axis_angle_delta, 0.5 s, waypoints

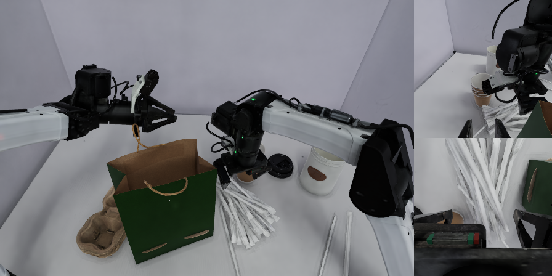R 313 -82 125, 7 2 -100, -38 92 -1, 91. L 375 102 289, 23 -95 -21, -97 -24 0, 22. Camera -149 14 676, 75 -1 -66, 2 -100 3

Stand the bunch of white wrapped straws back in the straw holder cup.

right position: -0.6 0.4 -2.2; rotation: -0.70 0.70 0.16 1.3; gripper: 9.2
left position: 0.0 0.0 0.0; rotation: 0.38 -0.19 -0.90 0.1; gripper: 2.2
